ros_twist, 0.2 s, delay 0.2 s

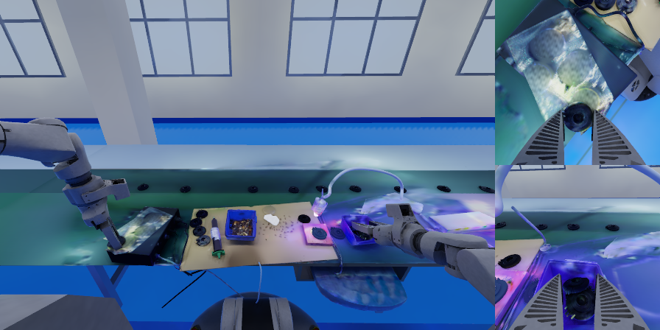R 324 -410 51, 83 7 -55, 9 -100 -1, 60. L 228 465 76, 4 -6 -100, -79 -61 1, 51. Base. Camera -243 25 602, 89 0 -46, 0 -100 0

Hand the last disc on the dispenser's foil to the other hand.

right_twist: {linear: {x: -0.160, y: -0.023, z: 0.142}, angular: {x: 0.00, y: -0.03, z: -0.01}}
right_gripper: {position: 0.060}
left_twist: {linear: {x: 0.002, y: -0.054, z: 0.110}, angular: {x: 0.00, y: 0.01, z: 0.03}}
left_gripper: {position: 0.030}
cmd_vel: {linear: {x: 0.000, y: 0.000}, angular: {z: 0.00}}
